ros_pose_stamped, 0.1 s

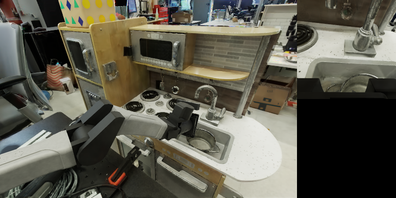R 690 -155 74, 89 -4 -46, 2 -99 14, 25. Camera 194 -328 580, 63 55 -54, 64 -77 -4
pose: {position: {x: 0.6895, y: -0.1555, z: 0.0741}, orientation: {x: 0.854, y: 0.045, z: 0.515, w: 0.052}}
gripper: {position: 0.0248}

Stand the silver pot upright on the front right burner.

pose: {position: {x: 0.6836, y: -0.1478, z: 0.0595}, orientation: {x: 0.862, y: 0.043, z: 0.502, w: 0.056}}
gripper: {position: 0.0252}
